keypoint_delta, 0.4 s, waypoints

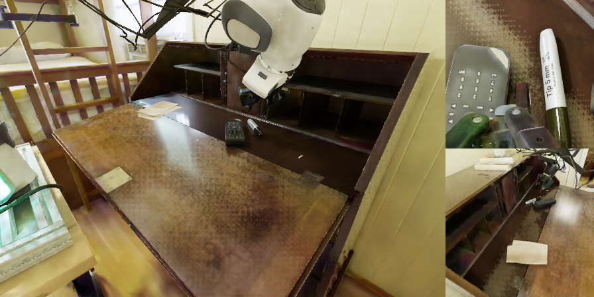R 104 206 645, -9 75 66, 99 1 13, 45. Camera 286, 0 48 88, 100 0 0

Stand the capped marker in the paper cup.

R510572522489501494496500503
